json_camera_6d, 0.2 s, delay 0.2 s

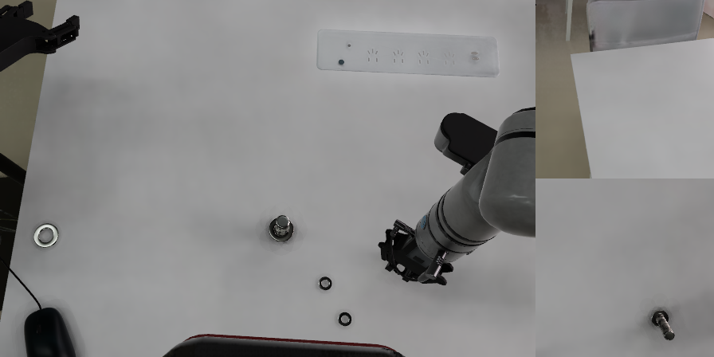R 173 115 705, -7 38 92, 85 51 -15, 18. L -293 -214 728, 26 -58 77, 95 31 -9, 62. Camera 801, 0 -28 -96
{"right": {"position": [0.173, 0.115, 0.705], "rotation": [0.528, -0.769, 0.359, 0.846, 0.512, -0.148], "gripper": 0.018}, "left": {"position": [-0.293, -0.214, 0.728], "rotation": [0.187, -0.755, -0.629, 0.946, 0.310, -0.090], "gripper": 0.062}}

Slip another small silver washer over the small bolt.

{"right": {"position": [0.181, 0.108, 0.708], "rotation": [0.536, -0.765, 0.356, 0.842, 0.517, -0.154], "gripper": 0.014}, "left": {"position": [-0.293, -0.214, 0.728], "rotation": [0.187, -0.755, -0.629, 0.946, 0.310, -0.090], "gripper": 0.062}}
